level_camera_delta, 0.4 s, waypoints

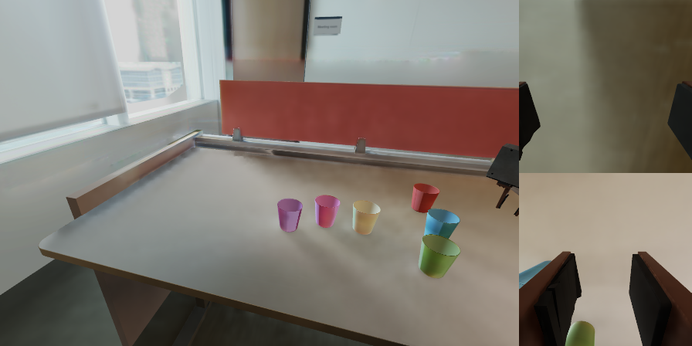R 644 341 539, -6 100 7, 59 9 -80, 29. L -503 955 297, -9 91 40, 100 9 1, 72. Base. Head 0 24. Camera 481, 0 42 91, 100 0 0

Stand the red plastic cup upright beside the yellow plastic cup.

R500500500500500500499 L500500500500500500499 B520497514
